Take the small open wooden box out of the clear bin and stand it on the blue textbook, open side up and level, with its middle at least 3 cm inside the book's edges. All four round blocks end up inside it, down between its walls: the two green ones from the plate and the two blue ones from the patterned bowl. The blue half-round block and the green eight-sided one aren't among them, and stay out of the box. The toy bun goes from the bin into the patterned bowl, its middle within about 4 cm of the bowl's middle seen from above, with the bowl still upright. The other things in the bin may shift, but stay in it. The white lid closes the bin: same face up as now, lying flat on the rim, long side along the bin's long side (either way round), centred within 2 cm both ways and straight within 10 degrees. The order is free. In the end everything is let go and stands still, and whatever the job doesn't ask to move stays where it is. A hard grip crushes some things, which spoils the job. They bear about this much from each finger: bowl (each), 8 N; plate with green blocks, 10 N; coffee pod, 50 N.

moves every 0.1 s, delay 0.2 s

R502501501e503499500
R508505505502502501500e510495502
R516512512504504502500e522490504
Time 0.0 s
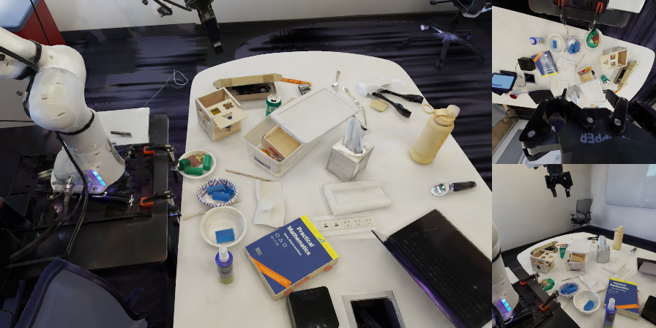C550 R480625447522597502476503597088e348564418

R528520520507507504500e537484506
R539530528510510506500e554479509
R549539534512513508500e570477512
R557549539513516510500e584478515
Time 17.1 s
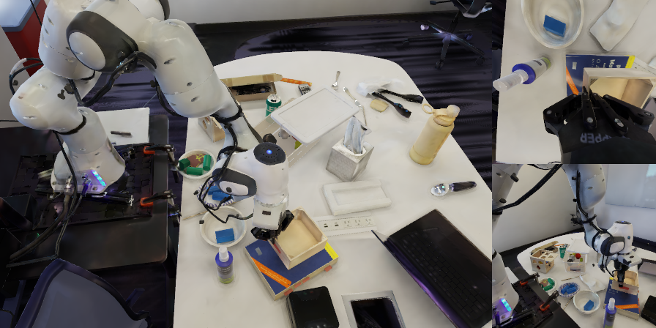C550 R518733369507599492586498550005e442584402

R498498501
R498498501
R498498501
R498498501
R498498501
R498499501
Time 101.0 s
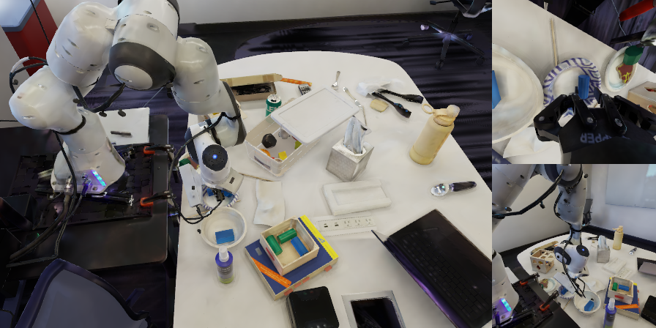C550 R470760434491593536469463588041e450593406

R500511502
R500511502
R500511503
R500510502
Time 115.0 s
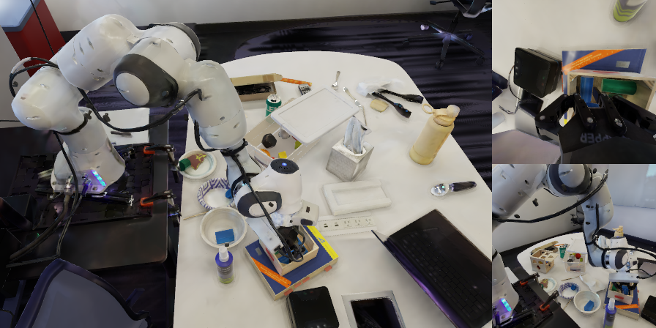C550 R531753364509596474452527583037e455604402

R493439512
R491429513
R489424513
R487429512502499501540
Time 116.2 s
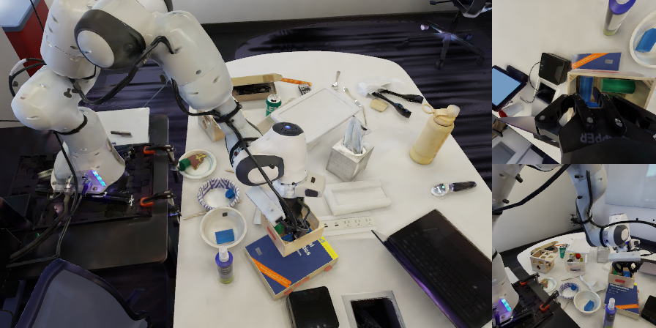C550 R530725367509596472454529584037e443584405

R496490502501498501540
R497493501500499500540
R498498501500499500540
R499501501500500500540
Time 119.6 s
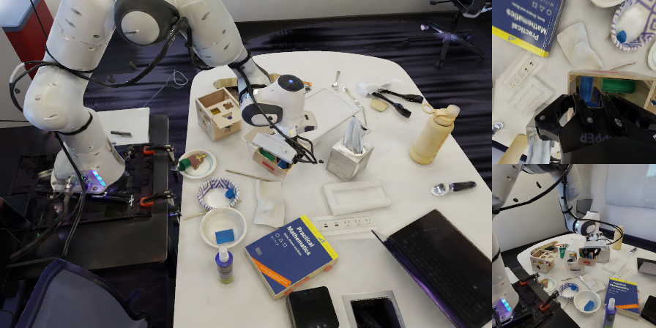C550 R530733444502600503418500557037e447586430

R457512586508481505540e493503538
R464511561505486503540e495503529
R477508529502492502540e496501517
R490504504500497501540
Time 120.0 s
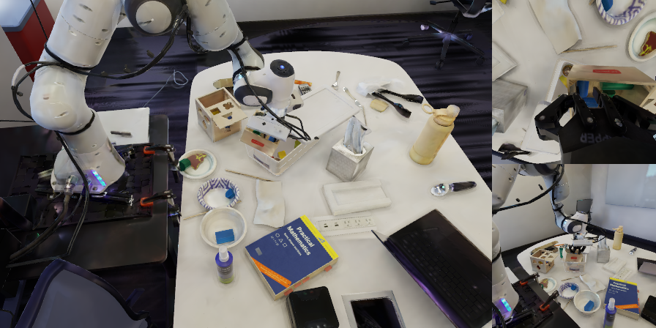C550 R520735474496599515408490538037e446587440

R496503493499499500540
R497502491498500500540
R497502492498500500540
R497502492498500500540
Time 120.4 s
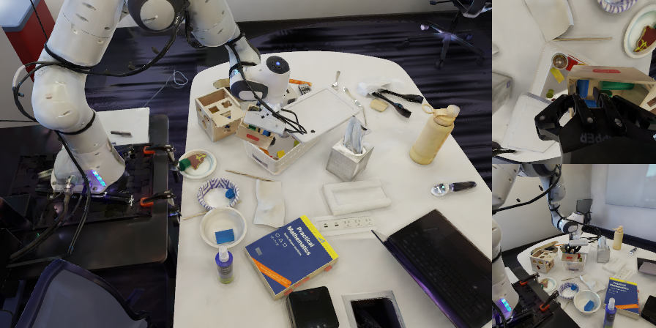C550 R516736481494598516406489534037e446587444

R497502493498500500540
R497501495499500500540
R496501496499500500540
R496501497499500500540
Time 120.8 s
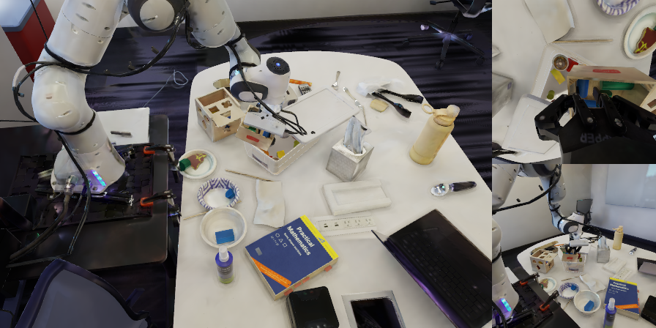C550 R516737479494599516407489534037e446587444

R496501497499500500540
R496501498499500500540
R497500498500500500540
R497500499500500500540
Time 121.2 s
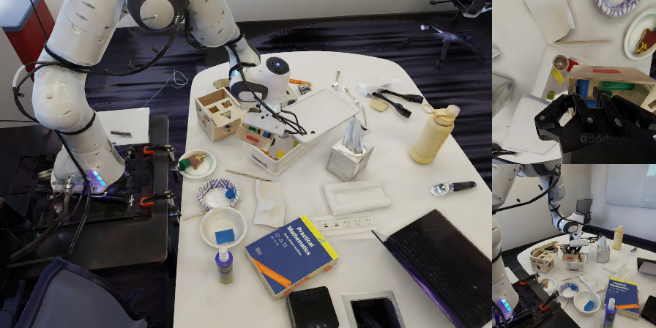C550 R516737479494599515406489534037e446587444

R498500499500500500540
R499500500500500500540
R500500501500500500540
R501500501500500500540
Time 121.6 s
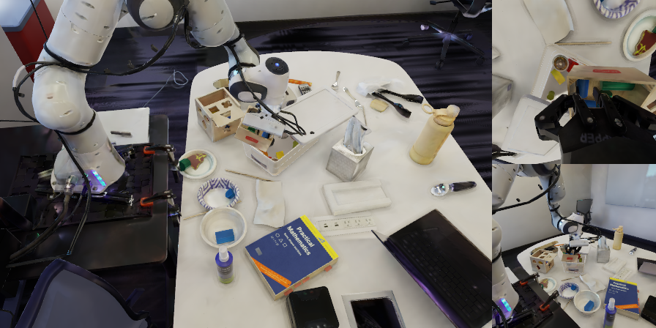C550 R515737478494599515407489534037e445587444

R501500501500500500540
R501494500500500500540
R500488499500500500540
R500482497500500500540
R500475496500500499540
R501473495500500497540
R502472494500501495540
R502474493500501491540
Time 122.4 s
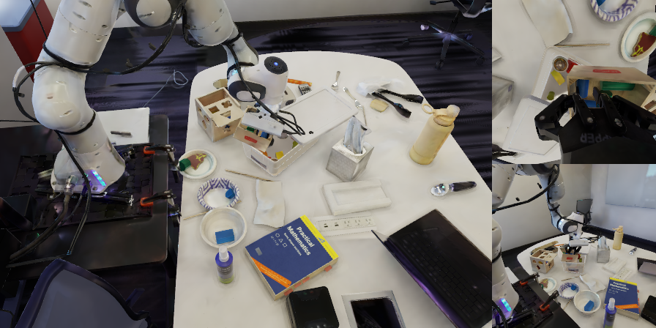C550 R514735477494599514407489534037e444585444

R502477491499502487540
R501480490499502485540
R500482492499502485540
R500483495500502487540
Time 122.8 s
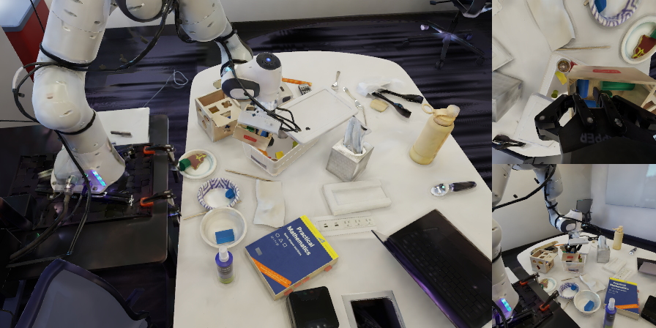C550 R514731474501599513406497535037e440581443

R502483497500502488540
R503482498501502488540
R505482500501502489540
R505483501501501490540
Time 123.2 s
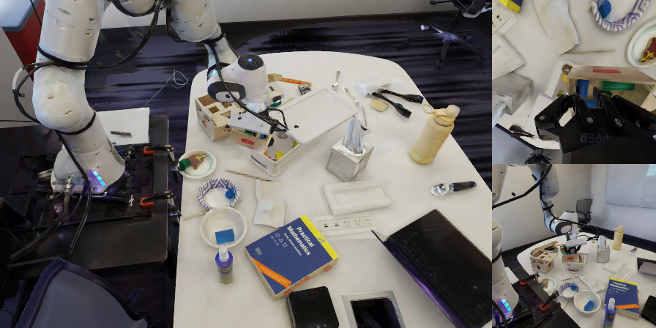C550 R512730470513598511408508537037e438578443

R505483502501501490540
R506485504501501493540
R507486507502500495540
R508487508502500497540
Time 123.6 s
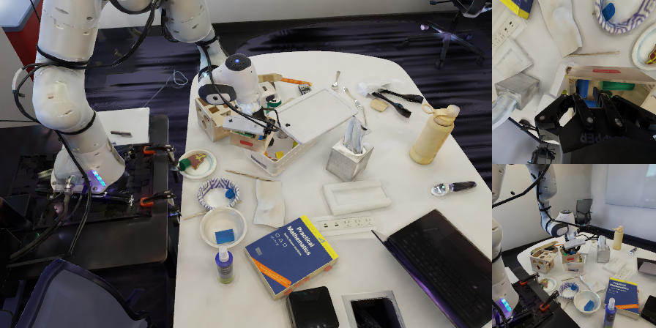C550 R512728467522597510409517538037e436577443

R510487509502500497540
R510487509502500497540
R510488509502500497540
R508489508502500498540
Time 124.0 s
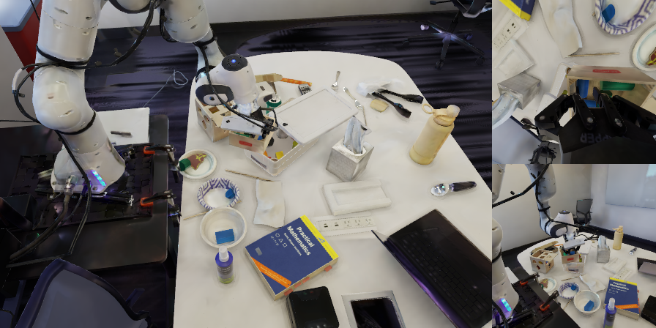C550 R511728467523597510409518538037e436576442

R506493506502500499540
R505497503501500499540
R503500500501500500540
R502502499500500500540
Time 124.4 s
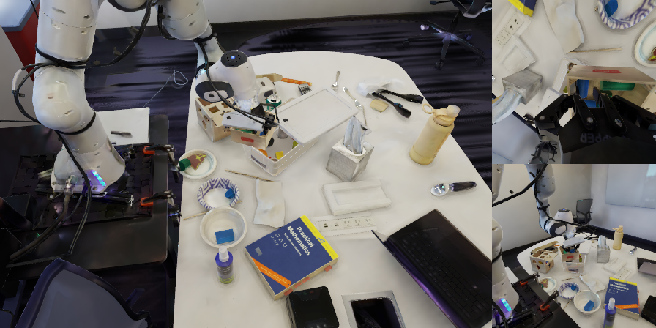C550 R513725469526596511410520539037e435575442

R502503499500500500540
R501503500500500500540
R501503501500500500540
R501503501500500500540
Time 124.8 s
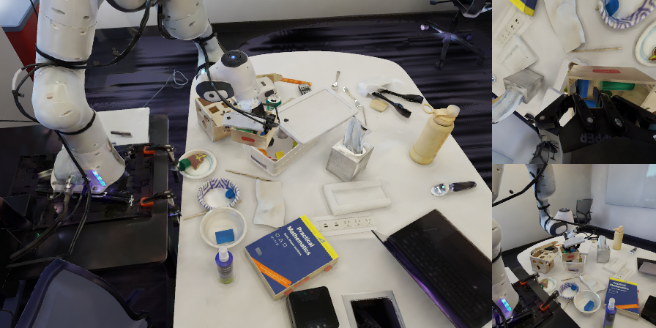C550 R513724469526596511410520539037e435575441

R505503494500502500540e504503499
R518504476500506501540e509506491
R534506448501512501540e517509479
R550509414501519501540e524514465
R558512380501524502540e528519450
